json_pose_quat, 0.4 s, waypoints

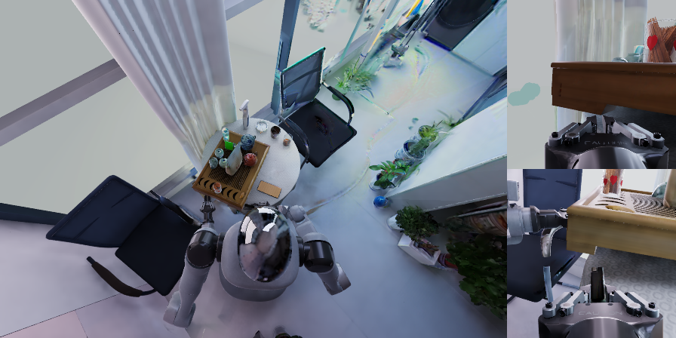R 234 47 20, 18 90 -40, 98 -19 0, 21. L 297 325 45, 98 18 -7, 18 -98 0, 11. Camera 20 33 1278, 35 1 -94, 5 -100 1
{"right": {"position": [0.234, 0.047, 0.020], "rotation": [0.347, -0.647, -0.532, -0.422], "gripper": 0.021}, "left": {"position": [0.297, 0.325, 0.045], "rotation": [0.063, -0.729, -0.067, -0.678], "gripper": 0.011}}

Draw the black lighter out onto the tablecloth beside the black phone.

{"right": {"position": [0.256, -0.002, 0.020], "rotation": [0.341, -0.652, -0.527, -0.425], "gripper": 0.000}, "left": {"rotation": [0.063, -0.729, -0.071, -0.678]}}
